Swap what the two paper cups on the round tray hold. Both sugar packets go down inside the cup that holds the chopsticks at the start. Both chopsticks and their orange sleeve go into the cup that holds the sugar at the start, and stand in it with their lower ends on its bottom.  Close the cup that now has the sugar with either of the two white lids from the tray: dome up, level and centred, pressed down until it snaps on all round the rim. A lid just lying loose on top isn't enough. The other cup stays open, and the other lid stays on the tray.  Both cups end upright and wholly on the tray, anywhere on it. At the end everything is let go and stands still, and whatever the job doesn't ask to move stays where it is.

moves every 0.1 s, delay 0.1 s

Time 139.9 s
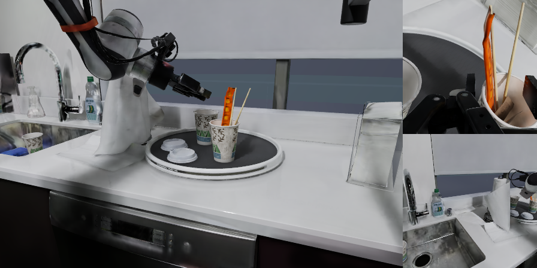C516 R506530448589544509523472407045e411434354

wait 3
R510505503501498501500
R520511504501496501500
R529515507501494501500
R535520510501493501500
R537522514501494501500
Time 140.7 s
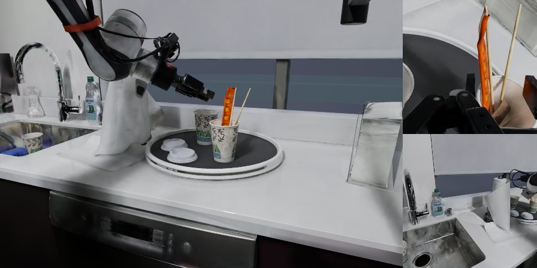C516 R509531447589544511525472407045e412434354

R537524516501495501500
R533522518502496501500
R530520518502497501500
R522516517502497501500
R516512515502497502500
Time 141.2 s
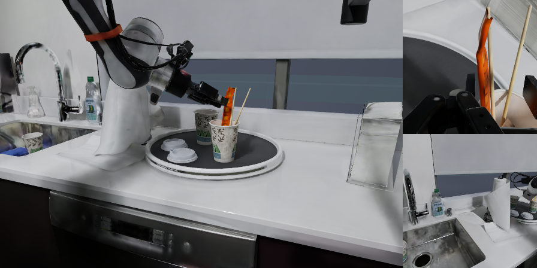C516 R518536448589543512527471408045e418438356

R511509514502497502488
R509507512502497501488
R509506510502497501479
R508506510501497501487
R508506508501498501480
